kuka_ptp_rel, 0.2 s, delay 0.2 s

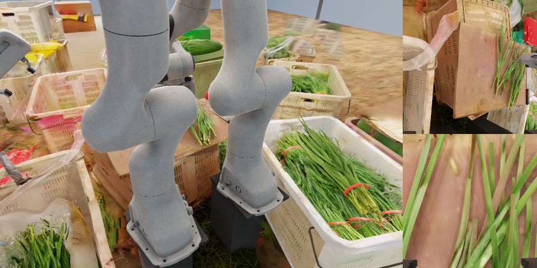R joints 2 17 0 -138 1 156 55, 492 -135 86, 0 1 -100, -15 -99 -1, 78. L joints 3 -8 40 -125 -22 96 88, 366 393 344, 5 -57 -82, 8 -82 57, 78. Camera -476 284 603, 72 -42 -55, -50 -86 0

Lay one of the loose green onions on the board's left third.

R: PTP_REL {A1 3.60, A2 0.53, A3 0.14, A4 0.67, A5 0.01, A6 -0.10, A7 3.15}
R: GRIP(77.6)
